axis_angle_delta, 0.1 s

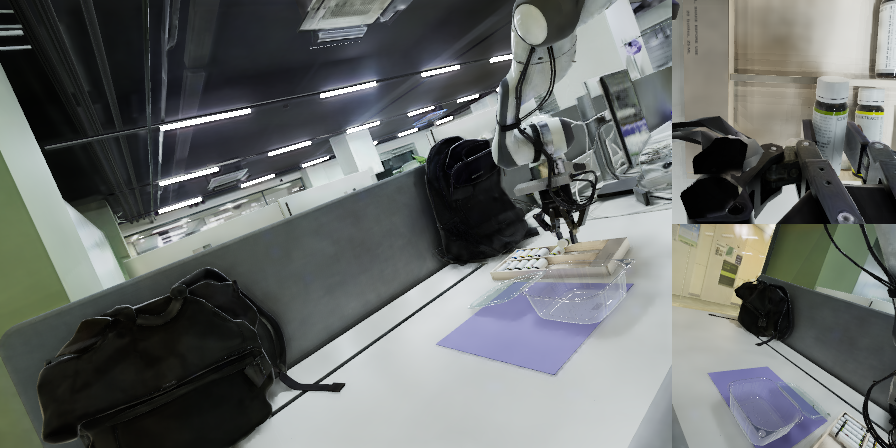R 541 -364 54, -3 23 -97, 100 8 -1, 23. Camera 60 579 377, 86 -51 -5, -49 -79 -38

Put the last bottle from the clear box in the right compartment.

position: 0.1 -0.8 -1.3; rotation: -0.84 -0.53 -0.05 0.9; gripper: 0.0
